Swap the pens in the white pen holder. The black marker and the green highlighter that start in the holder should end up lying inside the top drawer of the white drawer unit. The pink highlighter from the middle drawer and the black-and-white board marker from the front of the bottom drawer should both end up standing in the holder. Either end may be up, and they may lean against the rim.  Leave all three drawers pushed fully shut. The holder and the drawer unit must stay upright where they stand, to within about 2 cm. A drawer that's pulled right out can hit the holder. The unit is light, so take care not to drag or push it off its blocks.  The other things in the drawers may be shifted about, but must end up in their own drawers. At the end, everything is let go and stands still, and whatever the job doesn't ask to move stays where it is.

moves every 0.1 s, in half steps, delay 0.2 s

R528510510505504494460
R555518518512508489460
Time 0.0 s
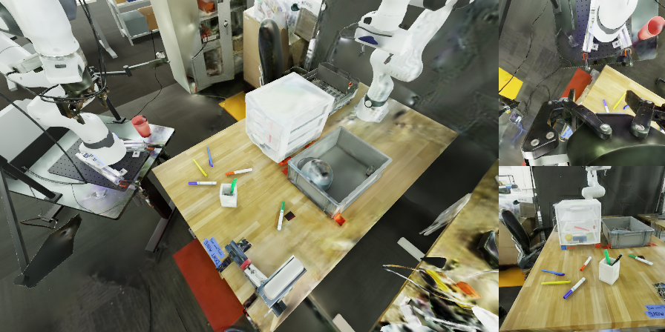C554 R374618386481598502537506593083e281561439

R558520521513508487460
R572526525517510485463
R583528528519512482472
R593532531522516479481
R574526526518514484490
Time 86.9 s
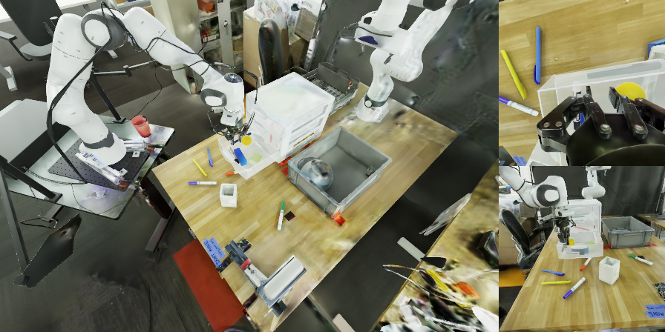C554 R481709440498600495590504544032e383578449

hold
R492500491495500509500
R483498483492500517500
R469496472487500526500
R463490463482498532500
R468488456478498534500
R472488455476498532500
R485502462477500525500
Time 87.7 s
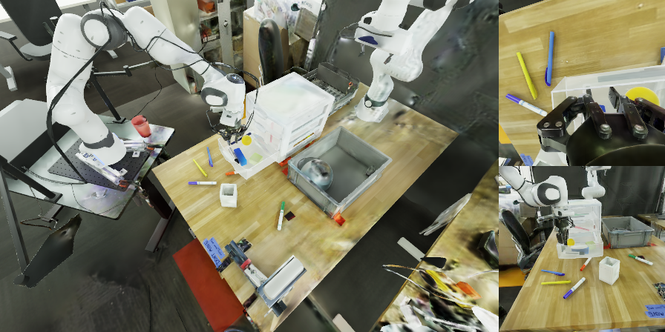C554 R476709438488599494589513544032e383578449

R495516468481502518500
R503524474483502512500
R507526475482504509500
R508522478484504507500
R511520480485504506500
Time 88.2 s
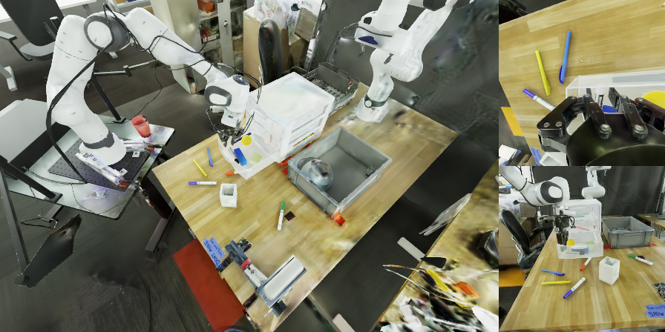C554 R472710435478597489586524545032e384580449

R509518482488504506500
R511518483488502506500
R511514483489504504500
R511510486489502504500
R513506487489502504500
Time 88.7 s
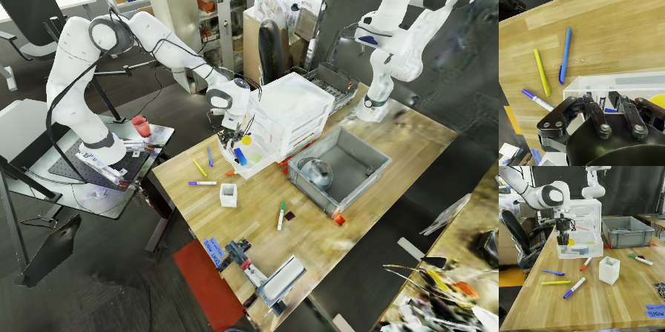C554 R471713434477596488585526545032e386583450

R513504490490502502500
R513504490490502502500
R512504489490502502500
R510504490490502502500
R506502492492502504500
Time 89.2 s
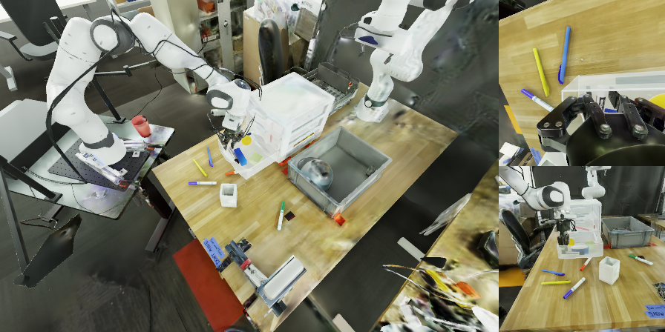C554 R472714434477596487585527545032e386584450

R504500495495502503500
hold
hold
hold
hold
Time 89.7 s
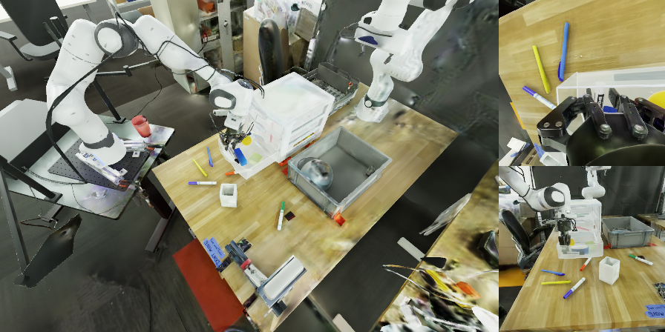C554 R473714433475595483585530542032e388586451

hold
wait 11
R497498500500500500468
R497498500500500500468
R497498500500500500472
R497498500501500498480
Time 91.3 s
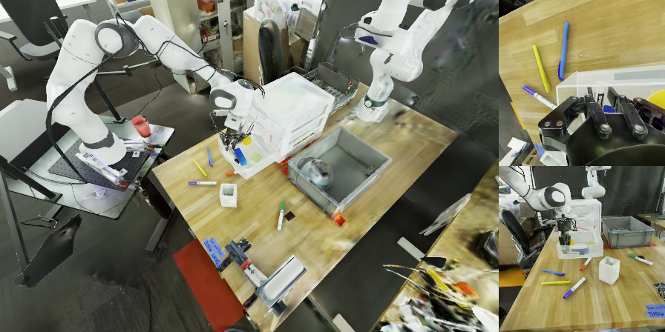C554 R473714433475595483586530542024e388586451

R497498500501500498483
R497500500501500498483
R499500502501500498483
hold
hold
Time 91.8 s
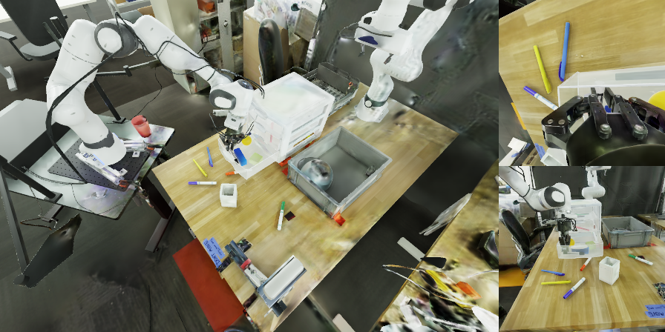C554 R472714433474595483585530542017e388586451

R504500501
R504500501
R506502499
R504502498
R503482497
R501460493
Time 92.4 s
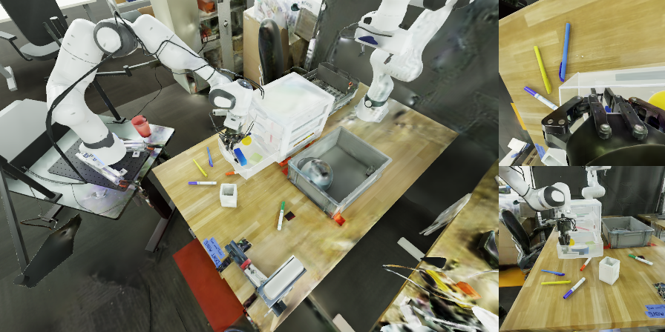C554 R472714433475595484586530542017e387585451

R501424493
R496396492
R491366492503502503490
R486348492507506503490
R485368483517516501490
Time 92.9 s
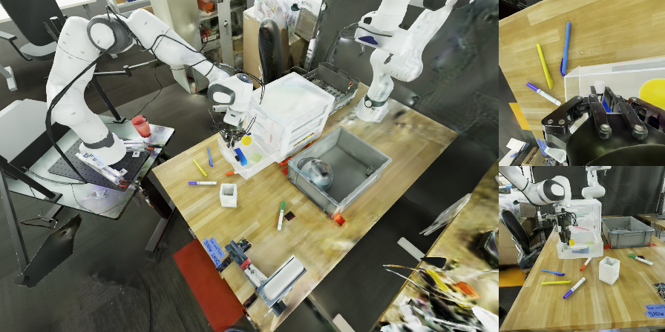C554 R474705432477596485587527542017e385581449

R484394475527524499490
R485430470535532498490
R487456472541536497490
R490470474544534497490
R492474481545534495490
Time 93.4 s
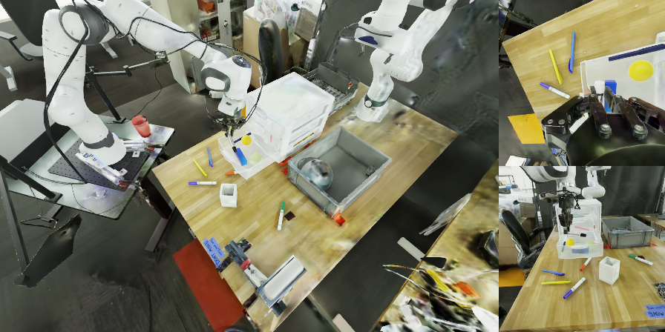C554 R475684428480598499592519534017e377570441

R496474486546534494490
R499470489546532494490
R501468486548532492490
R503466484548532492490
R502466478548532492490
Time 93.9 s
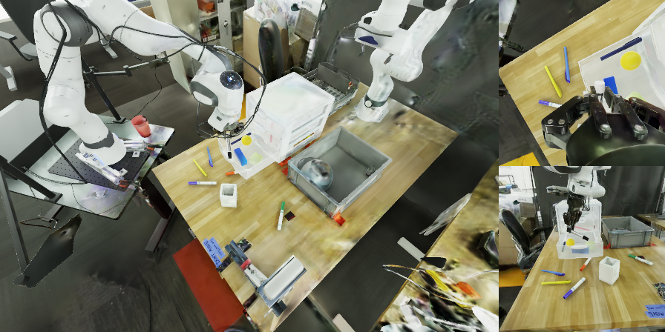C554 R474680422489595527599507515017e375566432

R504468475546532491490
R505468471546532491490
R506470467546532491490
R507470462549532490490
R510472456547532489490
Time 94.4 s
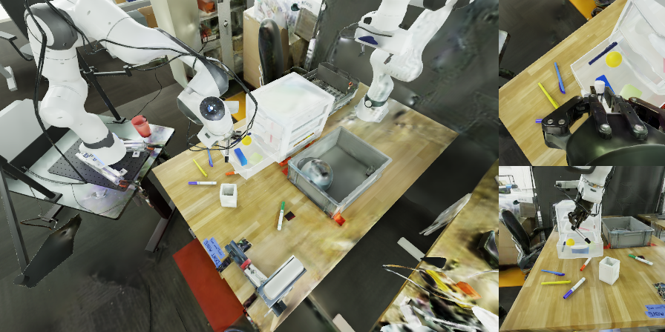C554 R475675413505584554600499491017e373564423

R513474449547532489490
R516476441547532489490
R520480434547532489490
R523486426546532488490
R526492420546532488490
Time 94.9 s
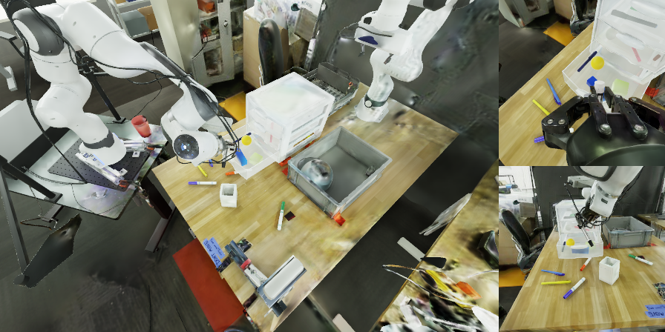C554 R475671403523569569595498470017e373565415

R528494417546532488490
R531494414546532488490
R533494411545530485490
R536492408545530485490
R537492409543528485490
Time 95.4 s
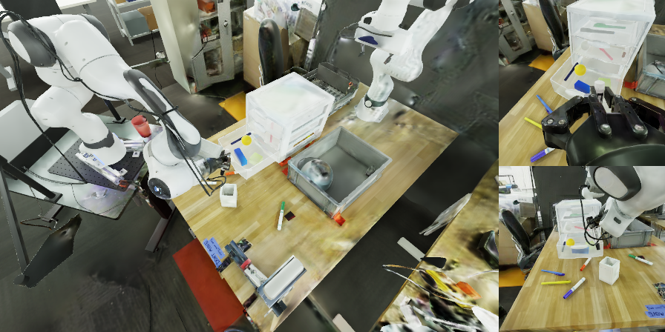C554 R476670388544548576586503448017e375568405

R534496432533520488490
R532502441529516490490
R532506451528514491490
R530506453528514491490
R528508456523512493490
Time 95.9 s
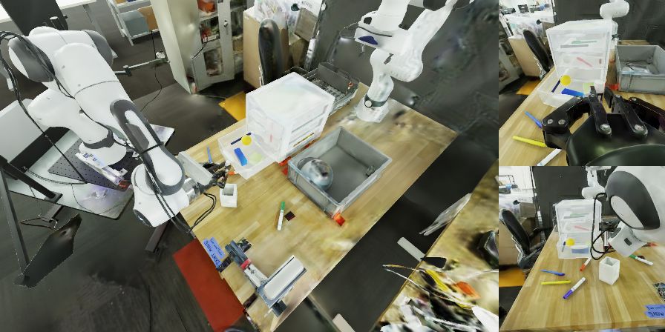C554 R478669374560529574575509435017e377574396

R523512465519506495490
R523514475517502495490
R524514483514500496490
R524516486511500496490
R521516486511500496490
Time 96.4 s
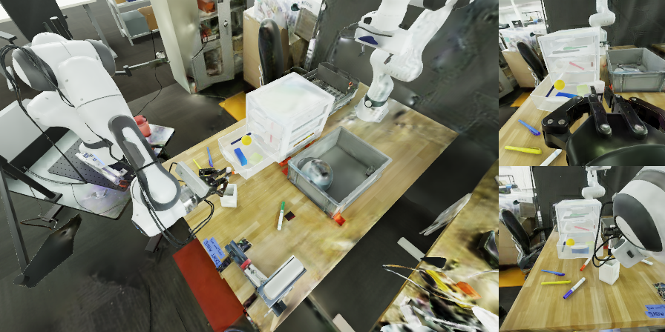C554 R479672369566522572571513431017e378578392

R520516485511500496490
R518512484509500495490
R518506484509498495490
R518502487508498493490
R517498488507498495490
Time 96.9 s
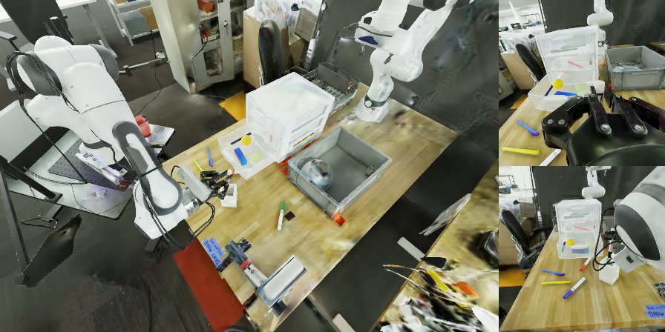C554 R480676368567521571570515430017e380580391

R519496489507498495490
R517496488507498495490
R516498490507498495490
R512502492
R507502495
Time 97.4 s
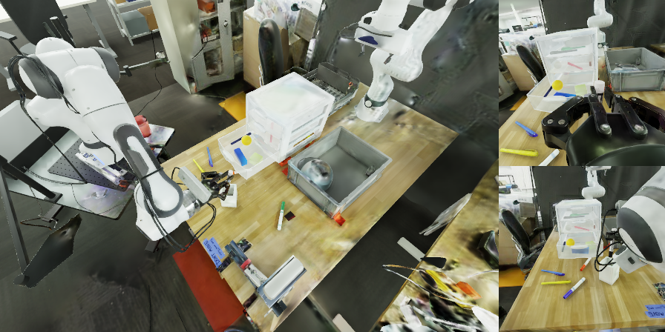C554 R481675368567518572571515431017e380582389

R504500498
R502496501
R502494501
R499494502
R497496503
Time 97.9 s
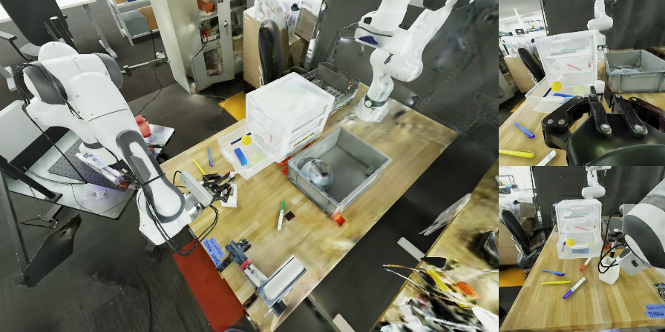C554 R482676367567516573571515431017e381584388

R496498502
R496498502
R496498502
R496498502
R496498502
R496498502
R496498502
R496498502
R495498503
R496500502
R497502503
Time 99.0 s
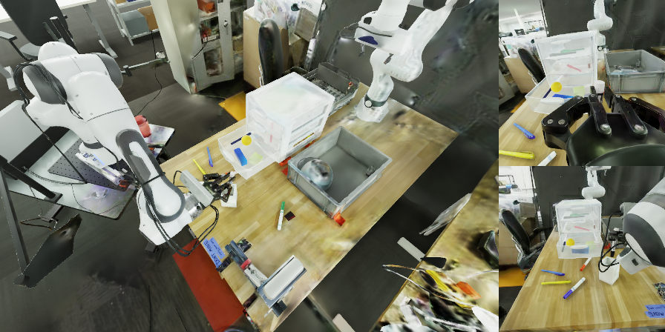C554 R483676367567516573571515431017e381584388

hold
hold
hold
hold
hold
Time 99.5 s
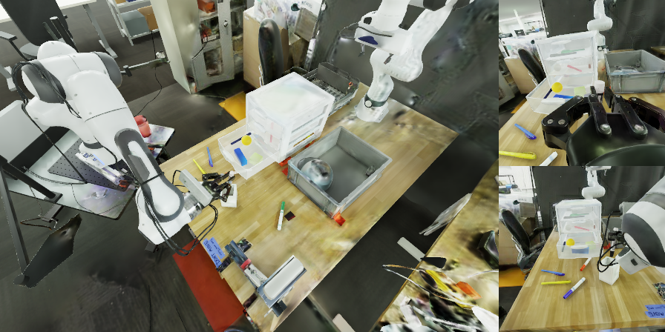C554 R482675367567516573571516431017e381584388

R497516500
R496528499
R493542499
R493554497
R493568497
R492578494
R495584491
R497584487
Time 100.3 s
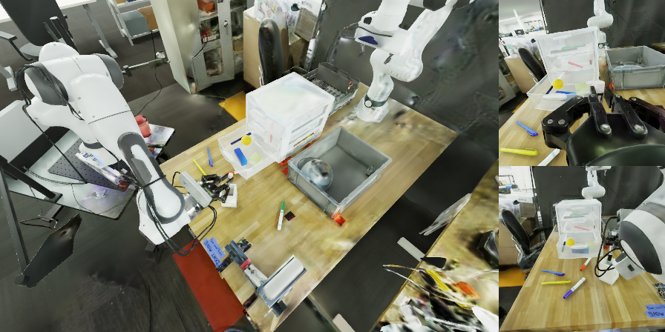C554 R480681368567517573571517431017e382585387

R504564485
R508556483498500493490
R512548482498502493490
R515546481498502493490
R515542481498502493490
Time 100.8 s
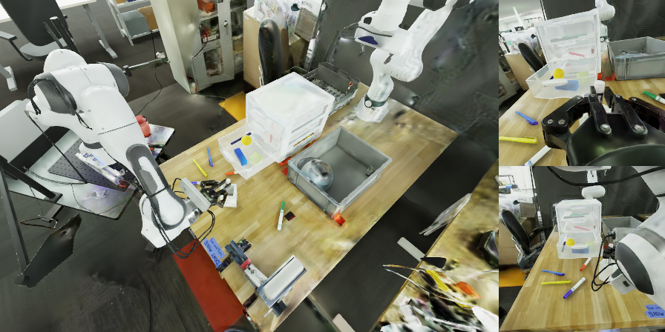C554 R477692369566518573571518432017e384591385

R514540483499502494490
R514538483
R514538483499502494490
R511538483498500493490
R511538483498500493490
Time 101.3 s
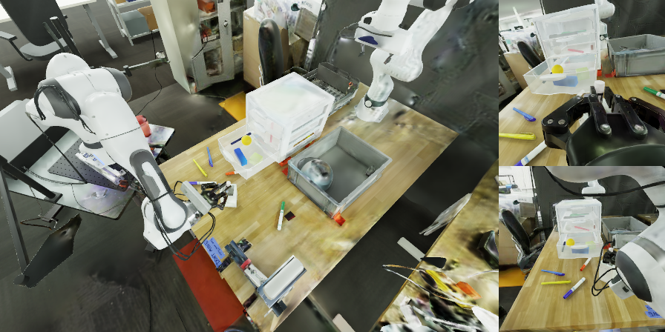C554 R477696368566518573571518432017e385594384

R511534483498500493490
R511528483499502494490
R513522484499502494490
R513518484499502494490
R513516484498502493490
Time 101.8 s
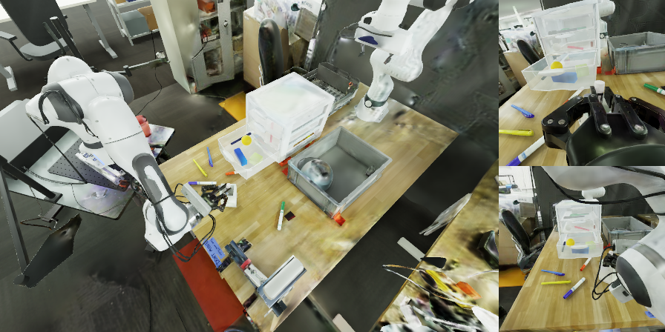C554 R476700368566518573571518432017e386596383

R513516484498502493490
R513514487
R510512490
R507506495
R503500500
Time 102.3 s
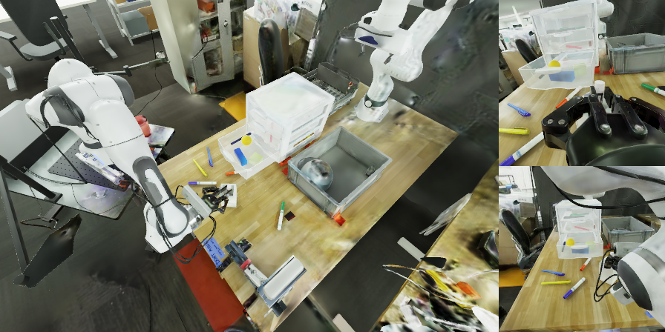C554 R477701367567517572571516431017e386598382

R502496501
R500494503
R499496502
R497496503
R497496503
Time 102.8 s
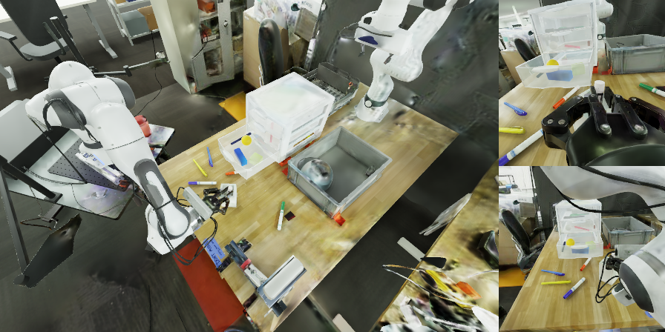C554 R478702366567516572571515431017e386600381

R497496503
R497496503
R497496503
R497496503
R497496503
R497496503
R497496503
R497498503
R497498503
R496500505
R496500502
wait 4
R500500500499498502517
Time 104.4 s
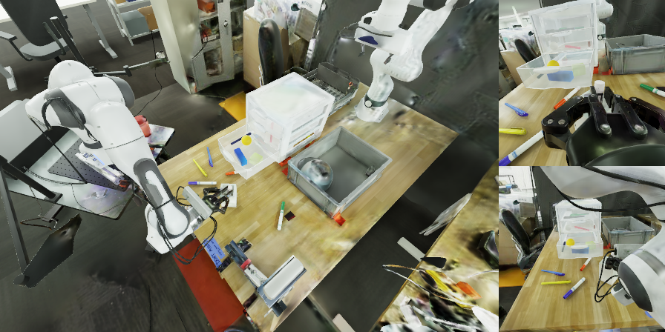C554 R478702366567516572571515431017e386599381

R500502500499498502517
R500502500499498502517
R498502499499498502509
hold
hold
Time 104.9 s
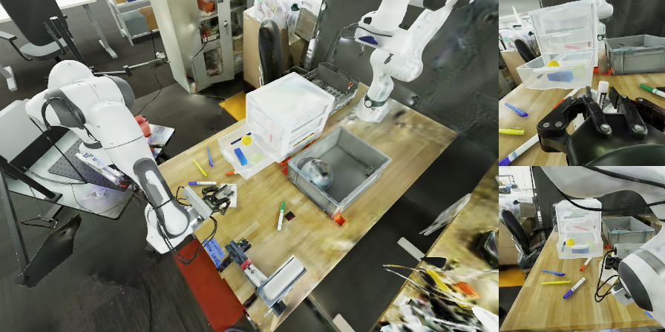C554 R478701366567516572571515431034e386599381

hold
hold
hold
hold
hold
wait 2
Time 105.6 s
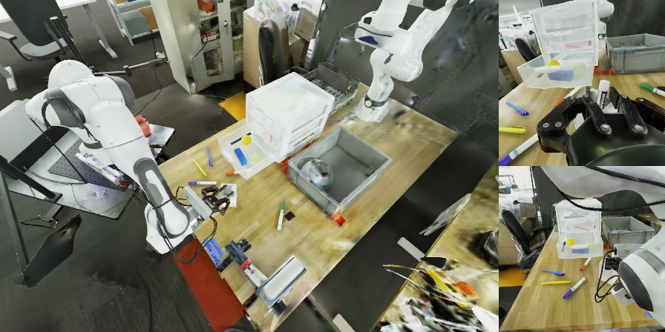C554 R478702366567517573571515431034e386599381

R488482483
R474466469
R471426469498500496500
R470390476496498492500
R474402500485494483500
R475430521473490476500
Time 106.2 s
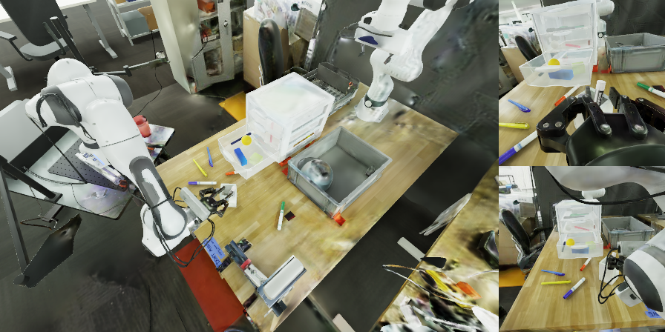C554 R476698362566520572571514431034e385596382

R476470537465488470500
R478504544460488467500
R479522545455488466500
R480526543455488466500
R481522539454486465500
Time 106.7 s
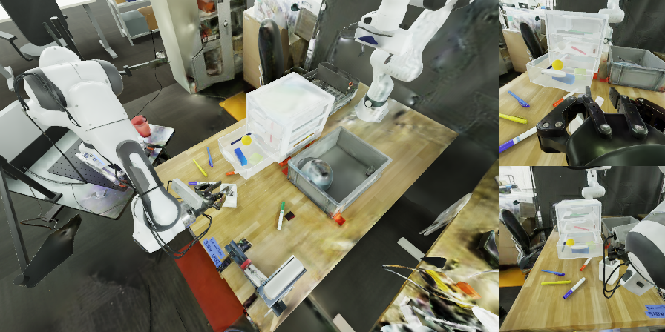C554 R474688364564523573576492436034e381587385

R481518536454486465500
R481516536454486465500
R481514536452486464500
R481514536452486464500
R481514536452486464500
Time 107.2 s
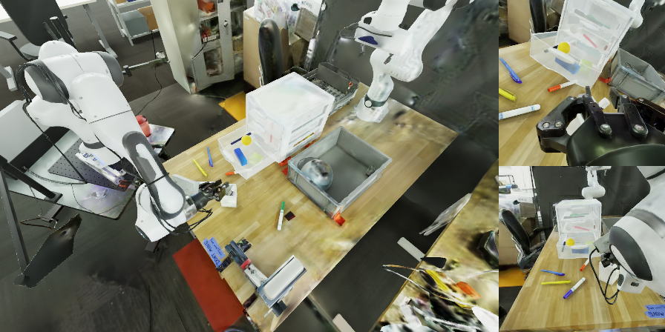C554 R473692370562531572577461450034e382583389

R481514536454488465500
R482514535454488465500
R483516537454490465500
R487516538453490462500
R486518546455490461500
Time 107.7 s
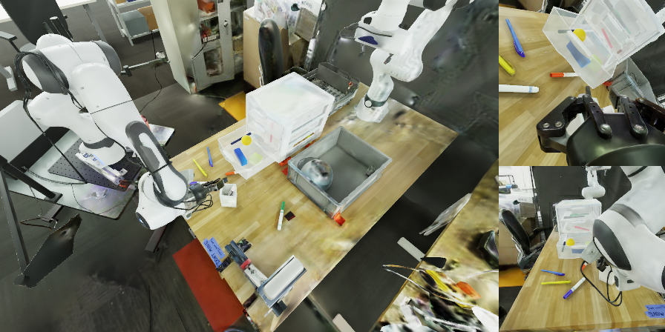C554 R471696375561540568572436473034e381579394

R485522550455490461500
R484528561456490462500
R482534570455490464500
R480540579456492465500
R478542585460492467500
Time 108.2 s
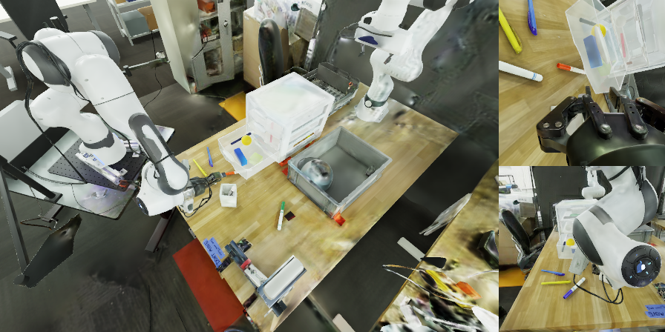C554 R469701383563545563558418500034e380576400

R478538578464494471500
R491534578469496475500
R507530577472496477500
R513520564478498482500
R532512556484500487500
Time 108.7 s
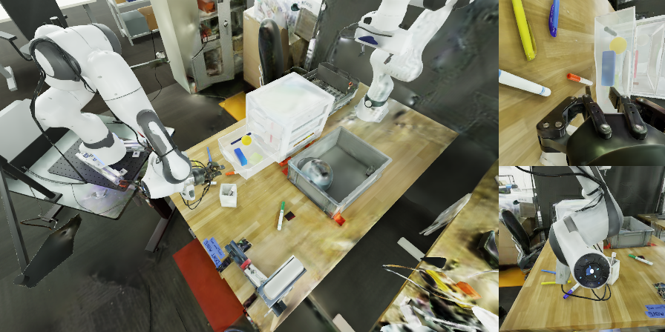C554 R467709398567547558543413522034e381574405

R548504549489502491500
R559502545493504492500
R569502542495504493500
R576506546494504495500
R585508551495504496500
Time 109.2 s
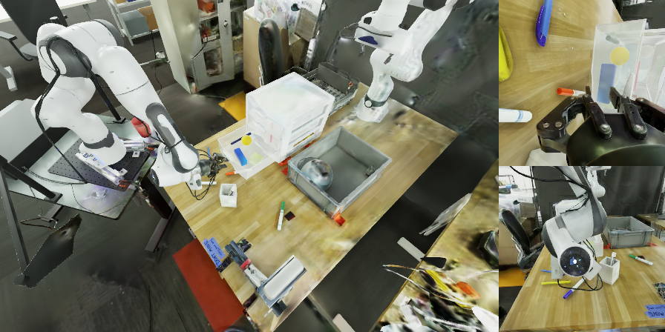C554 R473710410568548556539412528034e383575410

R584508549498504496500
R587508555
R591508556501506496500
R593508557503506497500
R598508561503506497500
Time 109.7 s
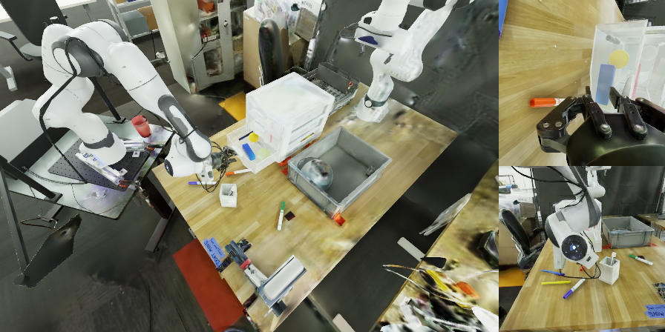C554 R484710419568549555538413530034e386577415

R596508559503504497500
R590508554503504497500
R570508541503506497500
R562508532503506497500
R553508527503506497500
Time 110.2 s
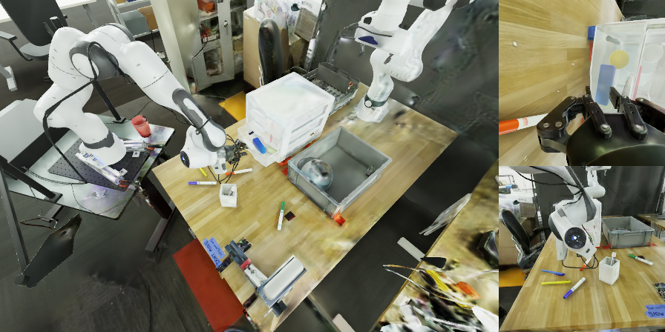C554 R497710429567549555538413530034e390582419

R550508525503506497500
R545508521503506497500
R542508518503506497500
R539508516503506497500
R536508513503506497500
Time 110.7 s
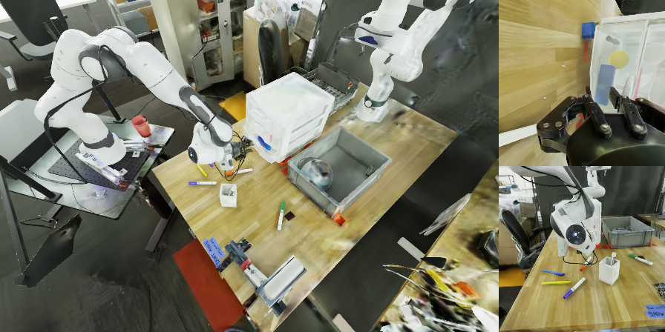C554 R504710434568549556538413530034e392585421

R536508513503506497500
R536508513503506497500
R532508511501506498500
R528508507501508498500
R522508505501506498500
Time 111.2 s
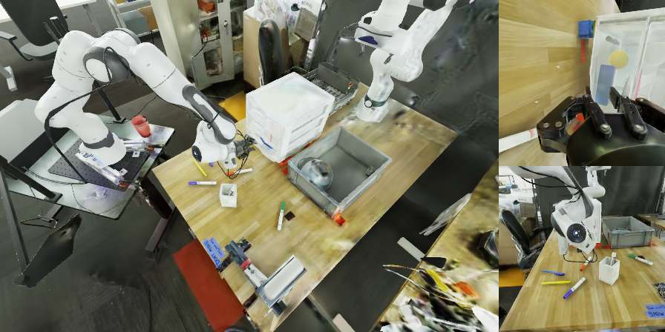C554 R507710436567548556537412530034e393587422

R519508502503506497500
R517508501503506497500
R517508501503506497500
R514506501503506497500
R510506500
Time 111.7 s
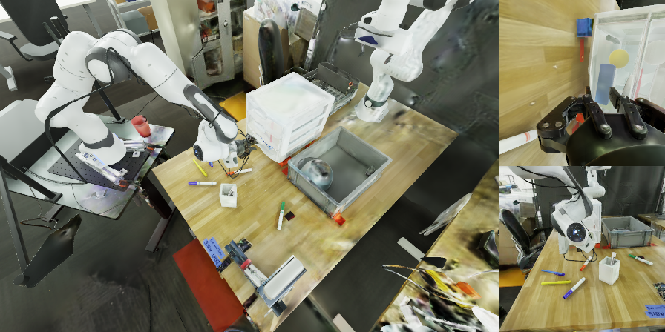C554 R509710437568548555538412530034e394588423

R504506498
R500506497
hold
hold
hold
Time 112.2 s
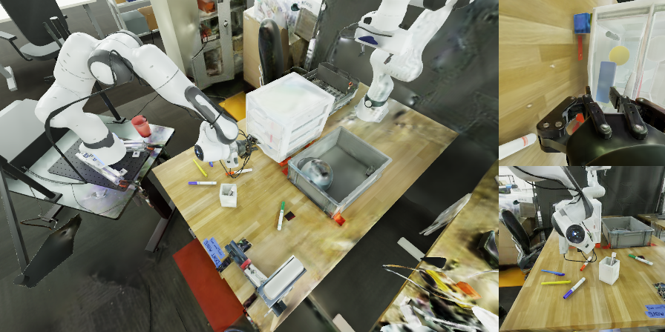C554 R510711437570547554538412528034e395589423

hold
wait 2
R480500486
R461500471
R443484459
R426468451503498497500
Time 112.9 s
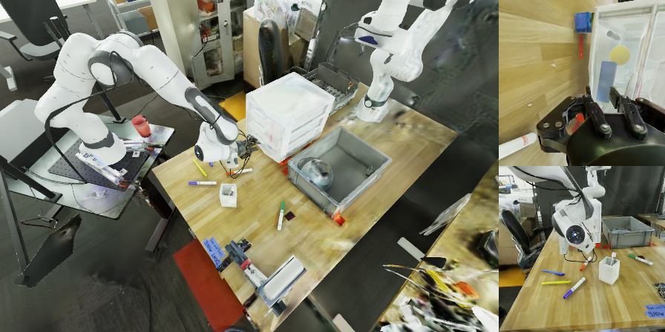C554 R510711436570547554537412529034e395589422

R435424466508498493500
R445386482510496490500
R457360496512496489500
R459350506512494489500
R459352513512494489500
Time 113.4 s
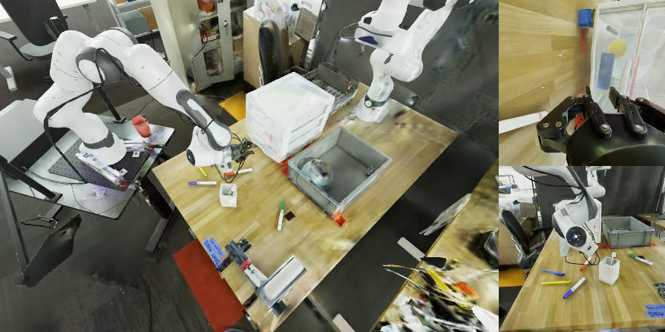C554 R505706428573545552536410527034e391583418

R457360515513492490500
R471392523515492494500
R483424530514494498500
R485458531512494502500
R491482534509494505500
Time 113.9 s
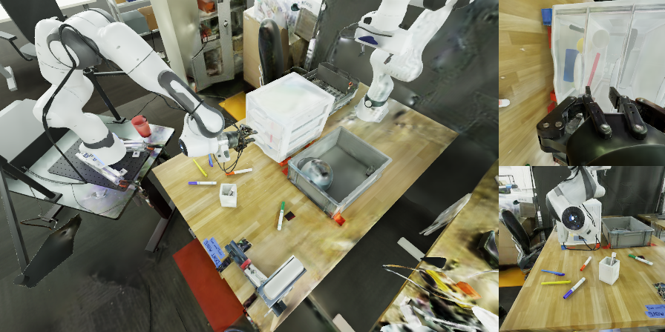C554 R506683429576536554527407524034e382572418

R495494532509494505500
R503496528506494505500
R504496524506496505500
R508498519506496505500
R509502518506498505500
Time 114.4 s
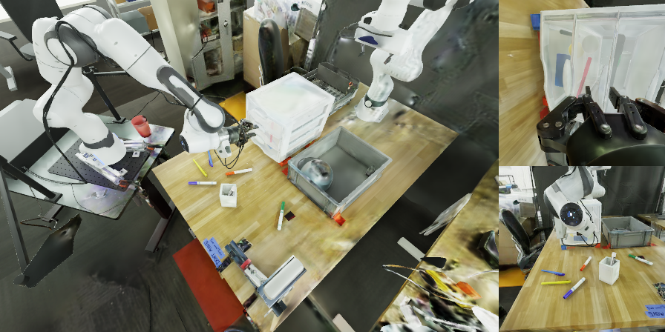C554 R507680433576534555526406523034e381571419

R512506517505498507500
R513508518503498505500
R513508518503498505500
R510506513503500505500
R505506509503500505500
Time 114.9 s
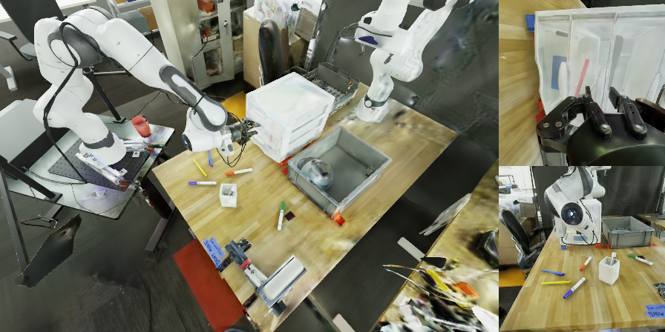C554 R509679436575533557525406522034e382572419

R502504504505500507500
R500504503505500507500
R499502502505500507500
R497502503503500505500
R497502503
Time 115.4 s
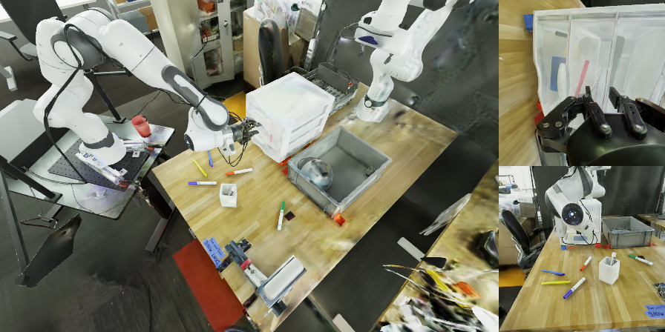C554 R510680437575533557525406522034e382573420

R497502503
hold
hold
hold
hold
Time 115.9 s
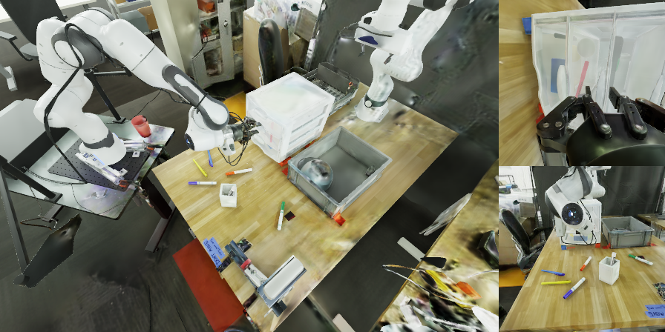C554 R510680437575534557527406520034e383573420

hold
hold
hold
hold
R500500500500500500466
